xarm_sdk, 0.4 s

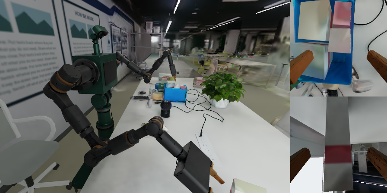R 630 -655 143, 77 -29 -58, 35 94 0, 71. L 595 448 240, 29 1 -96, -1 -100 -2, 72. Camera 429 -985 567, -9 94 -34, 100 10 0
right.set_servo_cartesian([629.6, -654.7, 143.1, -179.5, 54.9, 160.1])
right.set_gripper_position(843)
left.set_servo_cartesian([595.3, 447.7, 239.9, -179.0, -16.7, -0.9])
left.set_gripper_position(847)

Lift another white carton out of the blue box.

right.set_servo_cartesian([629.6, -654.8, 143.2, -179.5, 54.9, 160.1])
right.set_gripper_position(850)
left.set_servo_cartesian([611.9, 449.7, 227.0, -179.6, -5.5, -1.7])
left.set_gripper_position(846)
